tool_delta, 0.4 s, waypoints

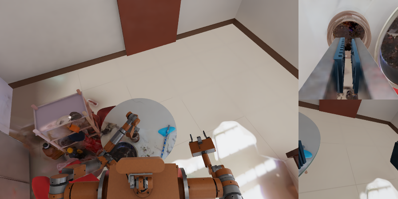R 328 1212 481, -5 35 93, 95 -29 16, 88. L -159 1302 548, 0 100 0, -31 0 -95, 6. Camera 1470, -2 83 55, 100 2 0

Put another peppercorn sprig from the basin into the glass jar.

L498503572499500499496
